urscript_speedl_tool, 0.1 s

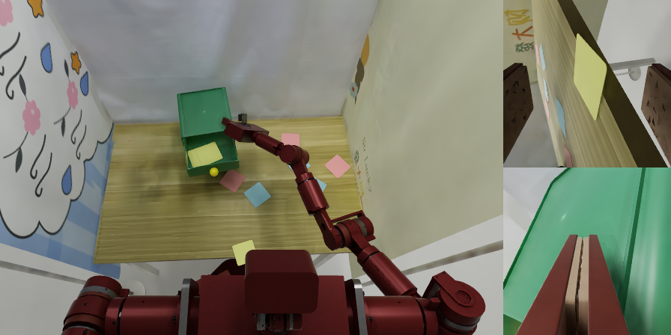R -76 1080 640, -72 34 61, 62 70 35, 0. L -80 1264 132, 78 40 48, -34 92 -21, 50. Camera 1313, 1 92 40, 100 -1 0

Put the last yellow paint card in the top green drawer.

speedl(in_tool([0.000, 0.000, 0.000, 0.00, 0.00, 0.00]), a=5) # right
rq_move(255) # right
speedl(in_tool([0.020, 0.047, 0.135, 0.51, 0.03, 0.09]), a=5) # left
rq_move(82) # left
